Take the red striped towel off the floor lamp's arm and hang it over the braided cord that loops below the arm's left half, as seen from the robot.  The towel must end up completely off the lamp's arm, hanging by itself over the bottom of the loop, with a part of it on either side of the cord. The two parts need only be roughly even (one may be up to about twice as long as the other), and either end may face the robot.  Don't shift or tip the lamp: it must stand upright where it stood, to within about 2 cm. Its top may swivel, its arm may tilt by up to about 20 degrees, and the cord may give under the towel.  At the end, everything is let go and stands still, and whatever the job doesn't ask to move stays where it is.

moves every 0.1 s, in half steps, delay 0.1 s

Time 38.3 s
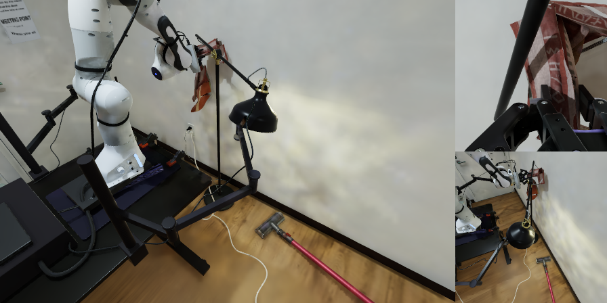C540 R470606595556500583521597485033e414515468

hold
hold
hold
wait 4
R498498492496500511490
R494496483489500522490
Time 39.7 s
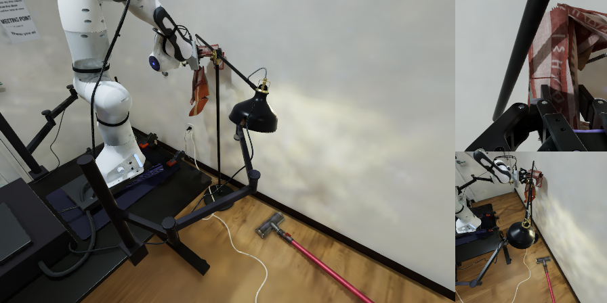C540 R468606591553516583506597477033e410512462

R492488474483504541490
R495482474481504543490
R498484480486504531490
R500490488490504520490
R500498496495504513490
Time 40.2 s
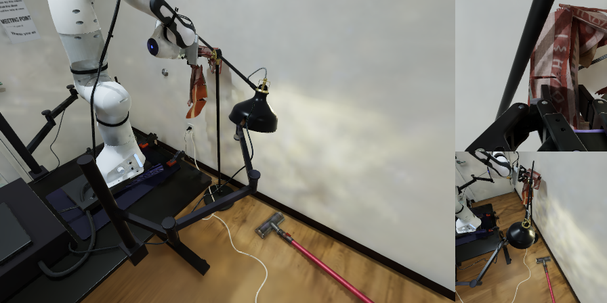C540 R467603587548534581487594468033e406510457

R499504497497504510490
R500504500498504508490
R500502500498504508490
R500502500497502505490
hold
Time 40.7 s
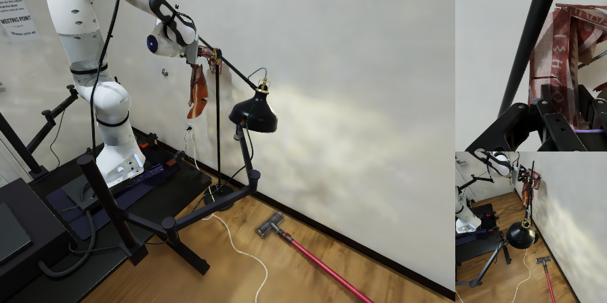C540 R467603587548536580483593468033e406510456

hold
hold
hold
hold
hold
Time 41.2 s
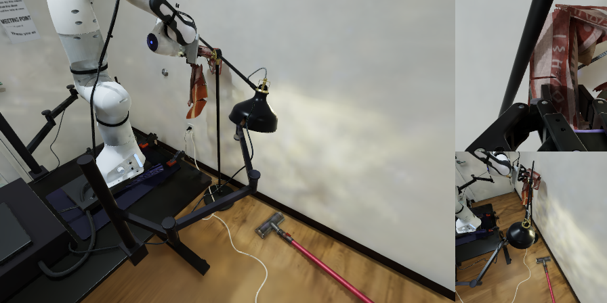C540 R467603586548538579482593467033e406510456

hold
hold
hold
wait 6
R494500506503500488490
R488500512507500474490
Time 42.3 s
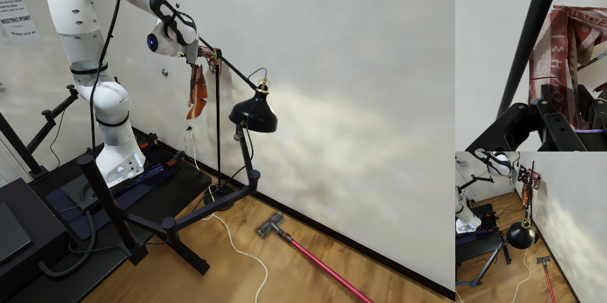C540 R467603587548538579483593466033e407510457

R483500517508498463490
R476504516510498457490
R474502512510498457490
R473498510508498460490
R477496507509498466490
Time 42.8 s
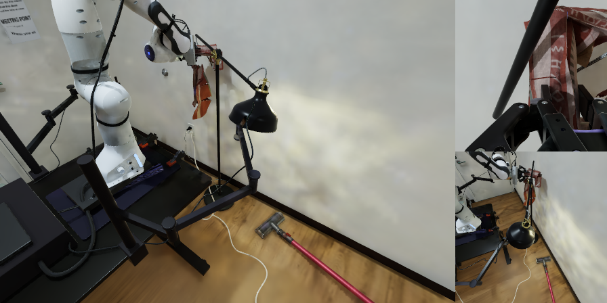C540 R465604590554524581503595470033e407510459

R477492507508498467490
R476490509508498467490
R473490510510498468490
R477490507507498476490
R479492504507498485490
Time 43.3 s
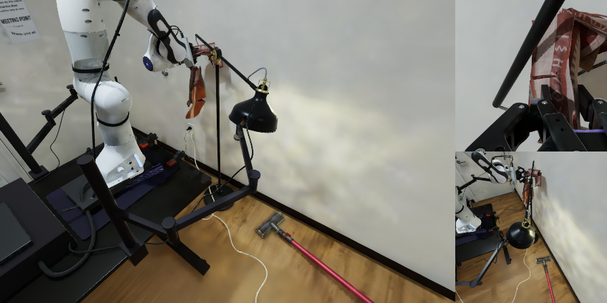C540 R463604592557511581522594472033e409512462

R483490501505498491490
R485488498505498496490
R485488498505498496490
R485488498505498499490
R485488498
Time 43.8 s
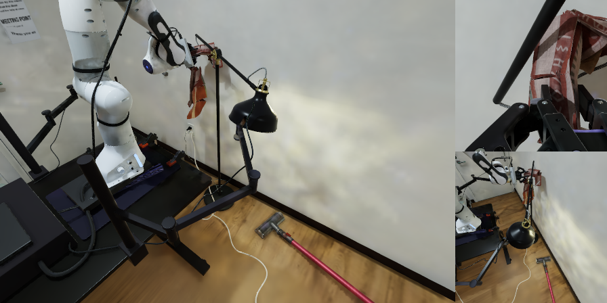C540 R462605593558508581526593473033e409512463

R489490498
R495490497
R499492495
R501492494
R501494494
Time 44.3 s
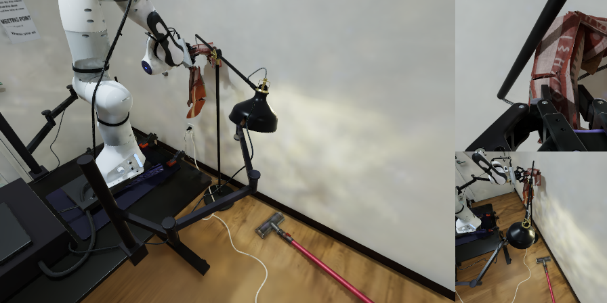C540 R461604593557506582527593474033e409512463

R499496497
hold
hold
hold
R502504501
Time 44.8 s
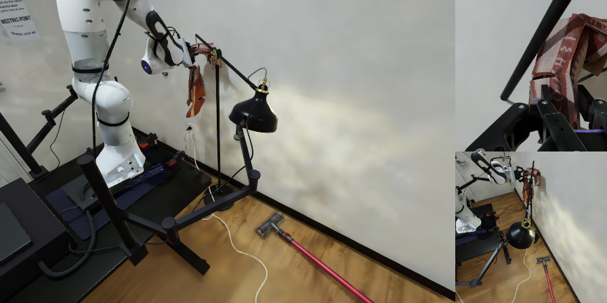C540 R461603592557506582526593475032e408512463

R502504501
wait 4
R490514497504500486490
R480522490511500474490
R472532485515498463490
R464542486517498456490
R465546488517498456490
R468544490516498458490
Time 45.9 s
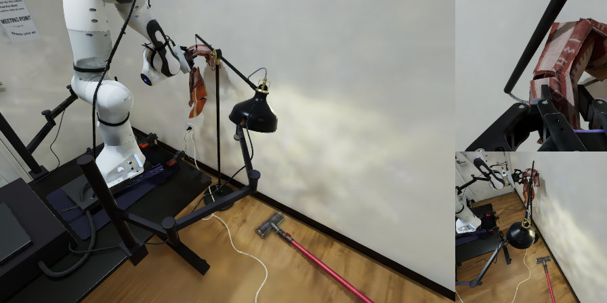C540 R457605589557489581541590483032e410514468

R476536497512498465490
R479530499511498469490e519548574
R481522500510498471490e504546570
R477516500510498471490
R477512503508498475490
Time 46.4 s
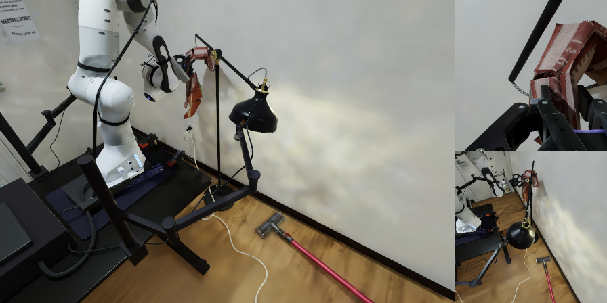C540 R454610586554472579557581490032e415522480

R480512502508498475490
R483512501509498473490e485544561
R481510500511498469490e477550566
R483512506508498475490
R485512510505498484490
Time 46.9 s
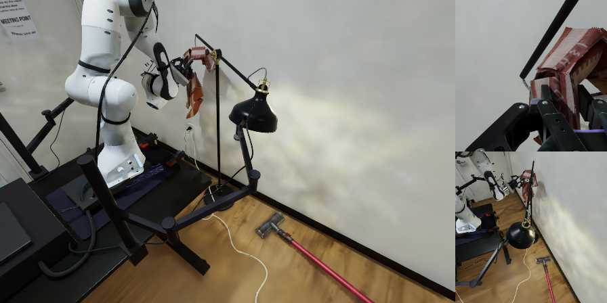C540 R452611584549460578568573495032e413526488

R493512512503500490490
R498508511501502494490
R498506511
R499506509
R498506508
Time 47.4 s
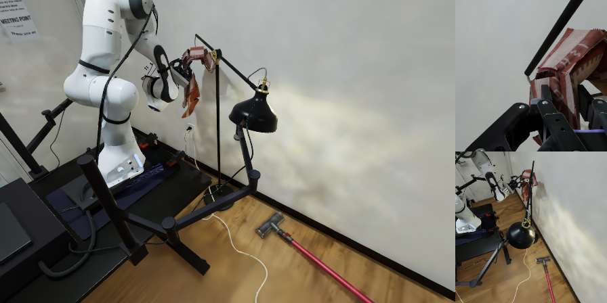C540 R450611585546456577572570497032e411529491

R497506505
R498506503
hold
hold
hold
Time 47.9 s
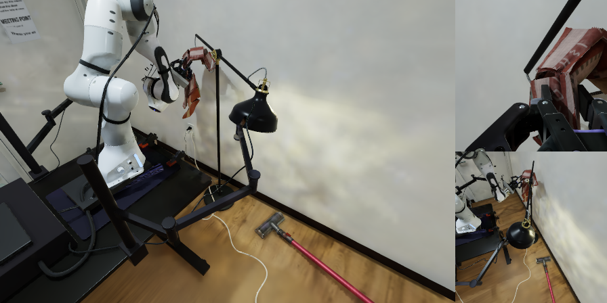C540 R450612586546455577573568496032e411531493

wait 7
R500488496
R501478491
R510474495
R519474495e470478484
R535480500e467482489
R546488504497498505490
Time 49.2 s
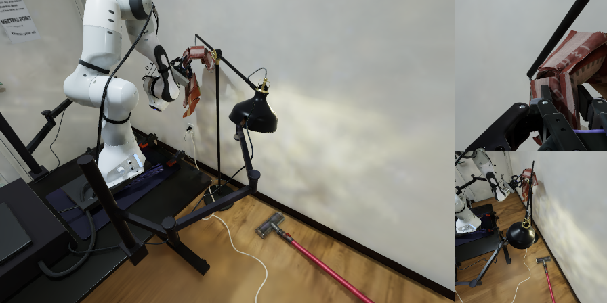C540 R451610586545454576574567497032e411530492

R549488511495498513490
R552492515493500519490
R546490516493500519490e475474476
R532492512493498515490e468480483
R527494509493498515490
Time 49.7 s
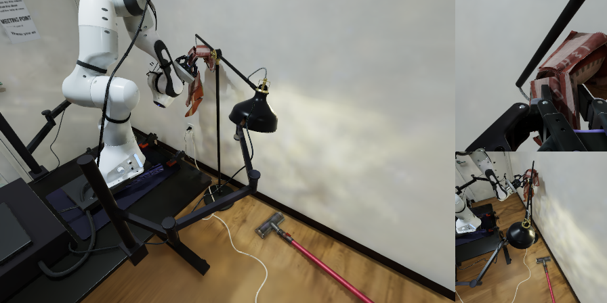C540 R459608588547458577571571495032e408528490

R521498508493500515490
R524498507495500516490
R526496507496502514490e479486488
R529496506496500514490e477488488
R526496507496500514490
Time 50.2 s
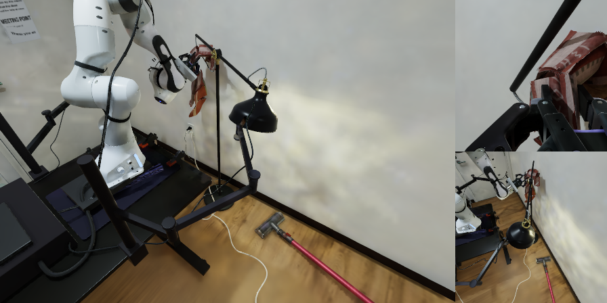C540 R462607590549463579567574493032e405525488

R520498505496500511490
R515500502497502510490
R512500500498502508490
R510500499498502508490
R510500499499502506490
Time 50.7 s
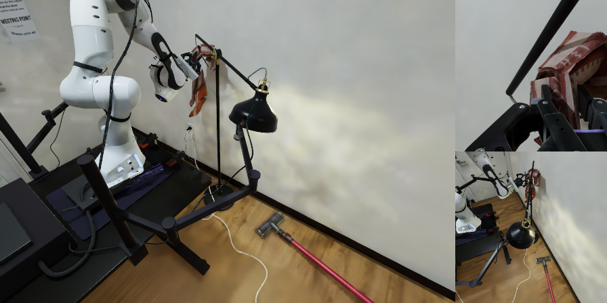C540 R464607591550465580565576492032e403524487

R510500499499502506490e489496496
R508500498
R504500500
hold
hold
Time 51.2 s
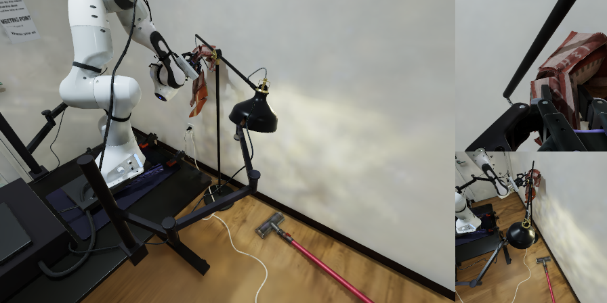C540 R465607590551467579563578491032e401524487

hold
hold
hold
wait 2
R503492499503500495490
R507484497506500490490
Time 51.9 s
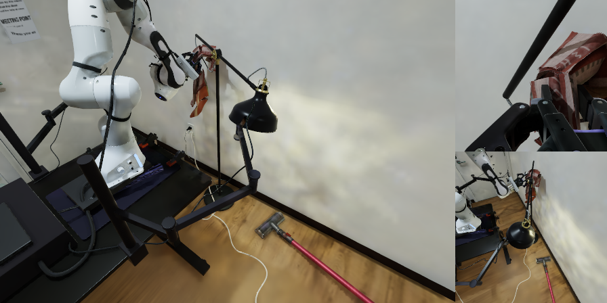C540 R465607590552467579562578491032e401524487

R516486500511500478490
R524492503515498467490
R529504510513498466490e473572580
R529514517509496470490e465576582
R522516522507494476490
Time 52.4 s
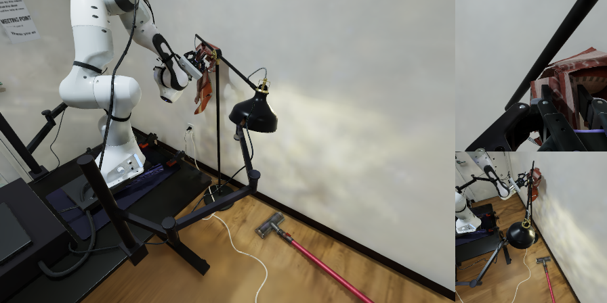C540 R470603589549457576570571495032e401528491

R513508522507494485490
R510504518506496490490
R513500513504498493490e463538531
R513496510503498495490e456534527
R512500512
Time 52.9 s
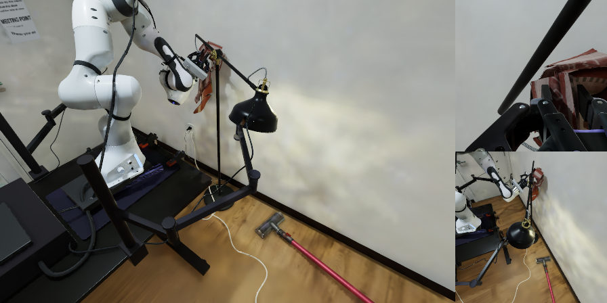C540 R474604592545453576575566497032e397534497

R505504515
R505508510e473528521
R506508506e480524518
R502510504
R500510504
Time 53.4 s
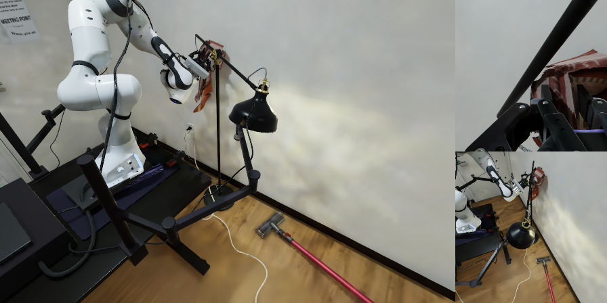C540 R475602593545452576575566497032e391537500

R500510504
R502508504
R501506503
hold
hold
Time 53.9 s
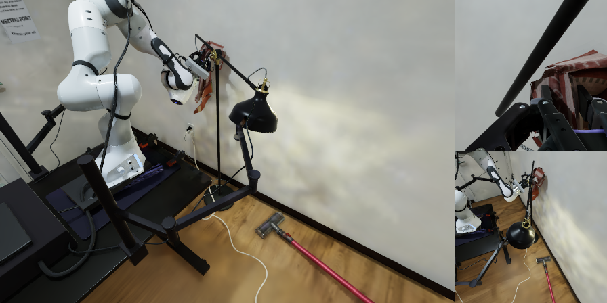C540 R476604594544452576576565498032e390538501

hold
R499498497
R499496497
R499496497
R499498497
R499498497
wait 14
R495518497498498508490
R490536494495498516490
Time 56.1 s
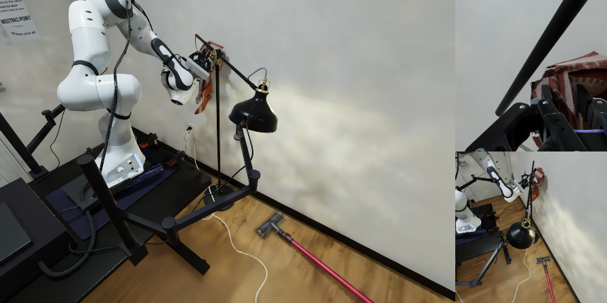C540 R475604593543452576576565498032e390539501

R491548495491496527490
R497554498486494536490e480482483
R506548501482494545490e480468472
R508542502482494550490
R507536504483498552490
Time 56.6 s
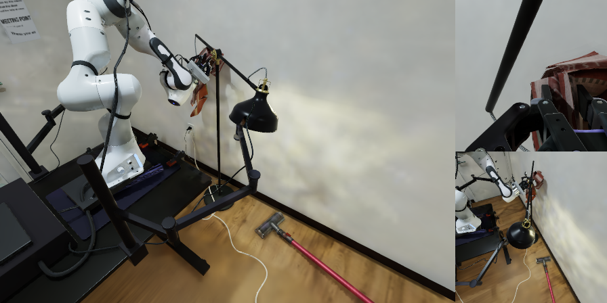C540 R477610593549462579564577498032e389537500

R508534507484502554490
R509532508483506555490e507450453
R510532511483506555490e509454454
R507532511486502555490
R504536512489498554490
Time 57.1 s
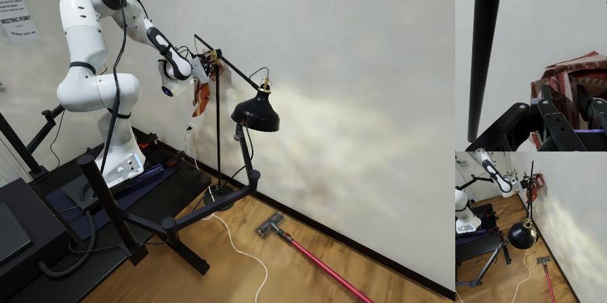C540 R481614593559482578538592493032e390530493

R504538509489494549490
R502538508489492542490
R501536505489492533490
R499536506490492524490
R495536509490492520490e502504504
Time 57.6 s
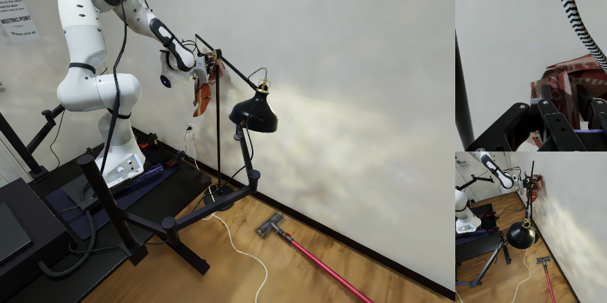C540 R483617593561502579509599491032e393524487

R493536508491494518490e500506507
R492530509490494513490
R492528509490494508490
R490526508489494503490
R491524507489496503490
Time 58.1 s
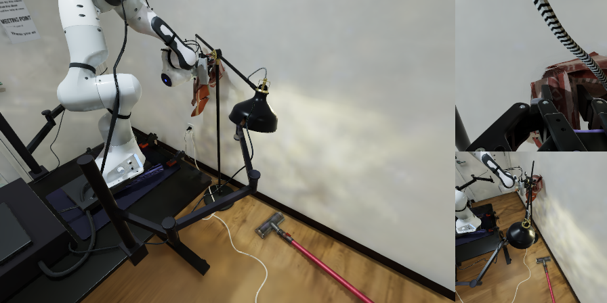C540 R483619593560506580500600493031e394524487

R491524507488496500490
R493524508488496500490
R493522508490496501490
R494520506491496499490
R492520505493496500490
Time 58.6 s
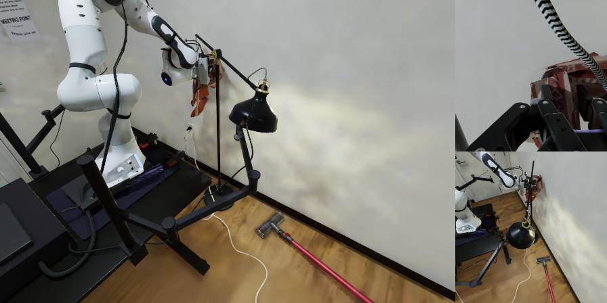C540 R483620593559508580499600491031e394524487

R493520503494496499490
R493520503494498499490
R493520503493498500490
R493520503493498500490
R493520503494498499490
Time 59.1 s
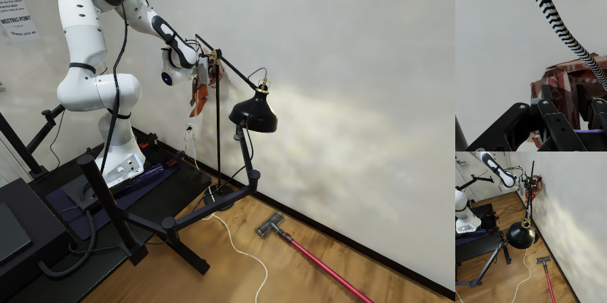C540 R483620594559508580499600490031e394524487

R492520502494498499490
R492520502494498499490
R492520502494498499490
R492520502494498499490
R493518503494498499490
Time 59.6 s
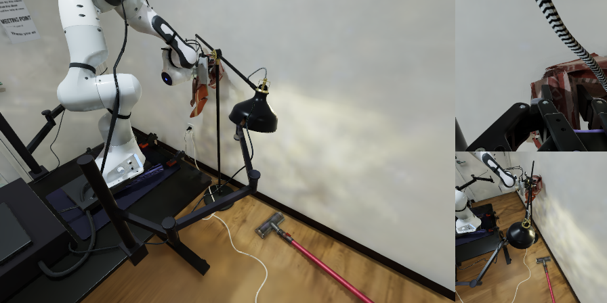C540 R483620594559508580499600490031e394524487

R493518503494498499490
R493518503494498499490
R493518503494498499490
R492518505494498499490
R492518505494498499490
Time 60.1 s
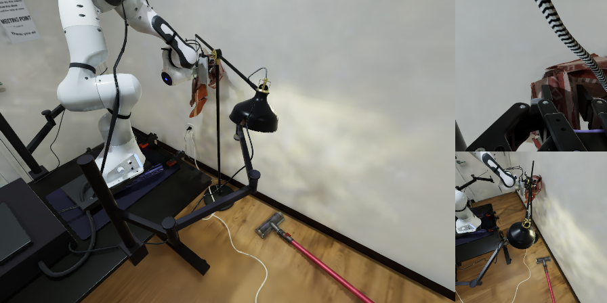C540 R483620594559509580499599490031e394524487

R492518505
R492518505
R492518505
R492518505
R492516505
R492516505
R492516505
R492516505
R492516505
R492516505
R492516505
R493510503
R493504503
R496500502
R496494502
R497488501
R498484499
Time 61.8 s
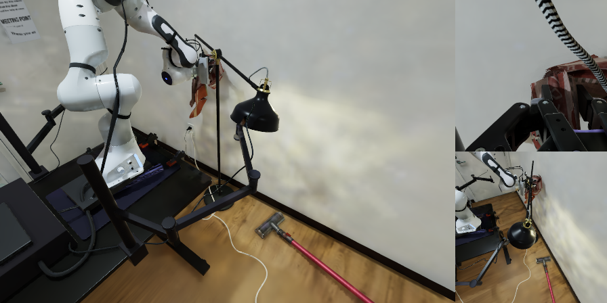C540 R483620594559510580499599489031e394524487

R497484498e480498495
R497486498e481498496
R496488500
R498492499
R501492498
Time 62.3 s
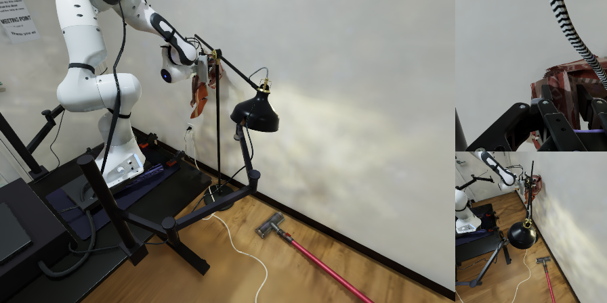C540 R482619594559511580499599487031e393524486

R503494499
R500494500
R500496500
R500496500
R500496500
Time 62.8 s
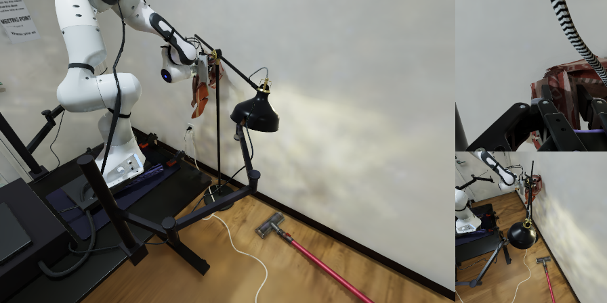C540 R483619594559511580499599487031e391524487

R499496502
R497496501
R497498501
hold
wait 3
R497496501501498498515
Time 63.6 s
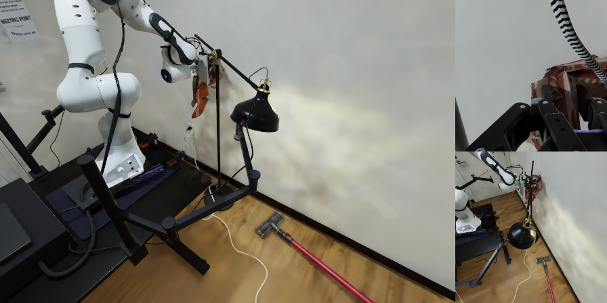C540 R483618593559511580499599487031e391524487

R497494501501498498515
R497492501500498500515
R495492501500498500509e477504503
R495490501e475506503
R493494503
